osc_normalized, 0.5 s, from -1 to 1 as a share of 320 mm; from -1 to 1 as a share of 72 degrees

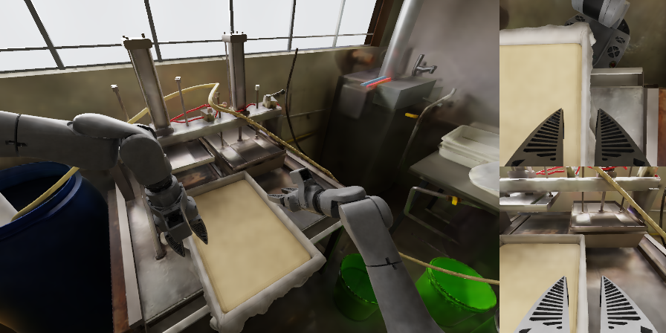R 623 -82 165, 71 41 -57, 50 -87 0, 59. L 390 187 184, 1 -13 -99, -49 86 -12, 59. Base. Camera 53 25 712, 81 0 -59, 0 -100 0

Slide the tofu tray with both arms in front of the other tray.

[-0.004, 0.007, -0.052, 0.001, 0.007, -0.004, 0.12, 0.006, -0.002, -0.060, 0.003, -0.007, -0.004, 0.13, 0.000, 0.000, 0.000]
